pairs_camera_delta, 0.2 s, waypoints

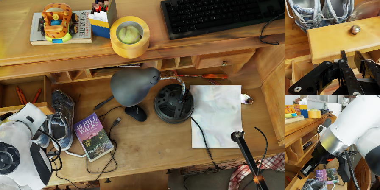R -389 59 892, -27 -23 94, -96 1 -28, 22. Camera 1115, 0 -36 -93

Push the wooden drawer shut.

position x=+6 y=+26 z=+33 rotation rx=+2.4 ry=+2.7 rz=-1.7 grip=+1
